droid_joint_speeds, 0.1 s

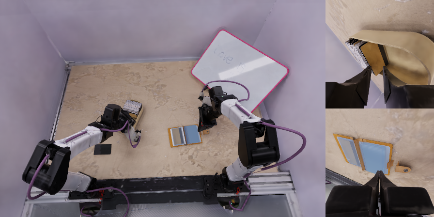R joints 6 95 58 -45 -22 5, 262 -211 50, 8 38 -92, 7 -92 -37, 0. L joints -24 85 38 -2 8 106, 347 159 58, 51 -39 -76, -55 54 -64, 26. Camera -86 -27 938, 47 0 -88, -4 -100 -2

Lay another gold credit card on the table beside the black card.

[0.00, 0.00, 0.00, 0.00, 0.00, 0.00, 1.00, -0.01, -0.08, -0.09, 0.03, 0.00, 0.00, 0.77]
